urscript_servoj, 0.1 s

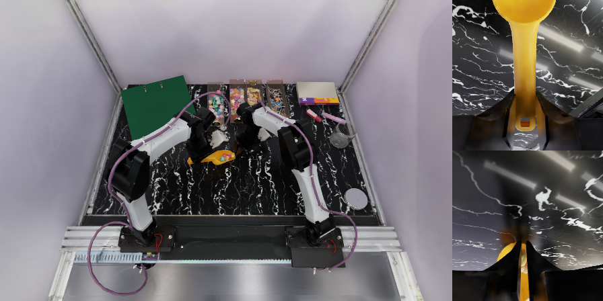R joints 28 136 106 -63 -12 86, 355 -35 12, -13 17 -98, -84 -54 2, 5. L joints -33 103 80 -59 5 31, 281 132 97, 6 -14 -99, -90 -44 1, 22. Camera -178 6 956, 50 1 -86, 1 -100 -1
servoj([0.4895, 2.3766, 1.8547, -1.0962, -0.2080, 1.4932]) # right
rq_move(240) # right
servoj([-0.5793, 1.8010, 1.3893, -1.0357, 0.0867, 0.5392]) # left
rq_move(191) # left

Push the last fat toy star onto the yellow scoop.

servoj([0.5193, 2.3545, 1.8854, -1.1088, -0.2083, 1.4895]) # right
rq_move(239) # right
servoj([-0.5774, 1.8024, 1.3941, -1.0437, 0.0897, 0.5320]) # left
rq_move(255) # left
